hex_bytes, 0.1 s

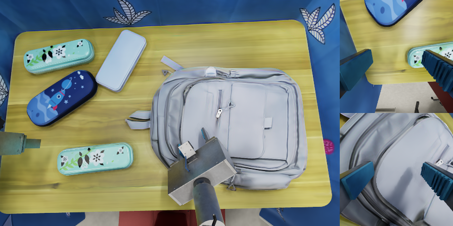R 46 581 27, -4 82 57, 79 -32 52, 74. L -390 513 22, 1 100 2, 100 -1 -6, 74. Camera 654, -3 98 18, 100 3 0

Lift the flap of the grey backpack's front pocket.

80F82D7DE800800800000800800800800800800000
